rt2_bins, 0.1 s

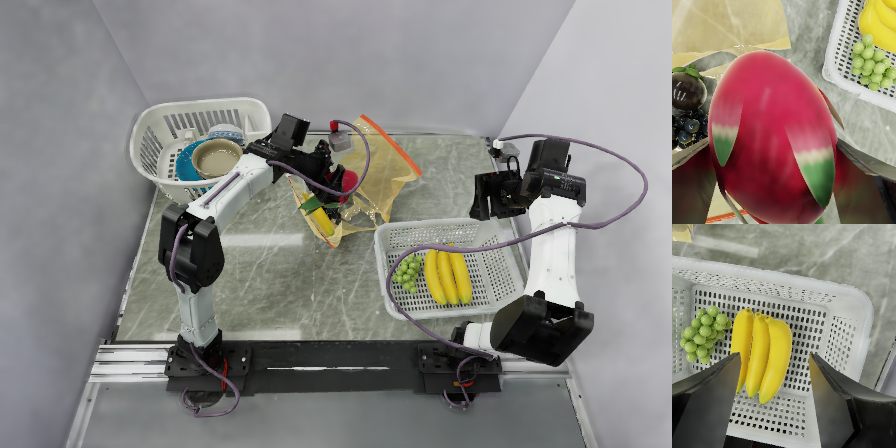R 292 -352 246, 55 20 -81, 23 -97 -9, 54. L 384 -6 208, 16 -80 -58, -90 -36 24, 79. Camera -174 12 962, 51 -2 -86, -1 -100 1

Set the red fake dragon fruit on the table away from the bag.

0 131 139 129 133 131 133 94 120 137 127 127 129 134 144
